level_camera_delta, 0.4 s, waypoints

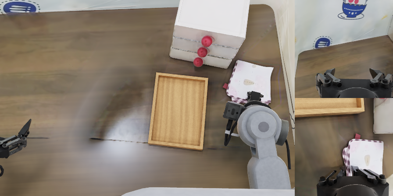R 308 1058 280, 19 89 41, 20 -45 87, 17. L -328 858 190, 22 57 79, 96 -1 -27, 89. Camera 1073, 0 96 27, 100 0 0

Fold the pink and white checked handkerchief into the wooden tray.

R499505497498501500483
